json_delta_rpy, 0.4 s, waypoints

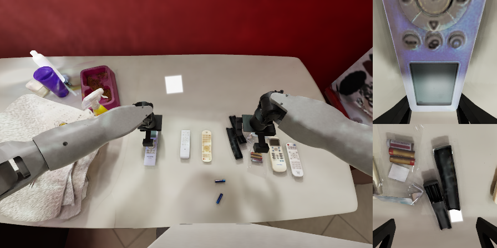R 439 -191 144, 0 0 -100, 5 100 0, 89. L 524 214 19, 17 1 -99, 2 100 1, 48. Base. Head 0 65. Camera 161 58 810, 43 0 -90, 0 -100 0

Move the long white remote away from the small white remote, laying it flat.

{"right": {"rotation": {"roll": 0.0, "pitch": 0.1, "yaw": -0.3}}, "left": {"position": {"x": 4.0, "y": -0.5, "z": -2.6}, "grip": 0.03}, "base": {"forward": -0.4, "left": 0.1, "turn_left": 0.0}}
